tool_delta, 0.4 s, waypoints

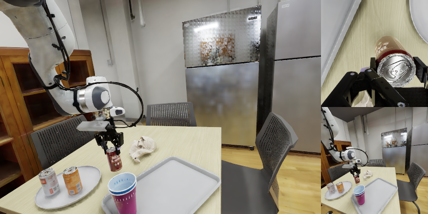R -264 365 683, 2 100 -1, -95 3 31, 58. Camera 490, -3 25 97, 99 11 0

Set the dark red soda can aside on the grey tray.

R505456518497499498460
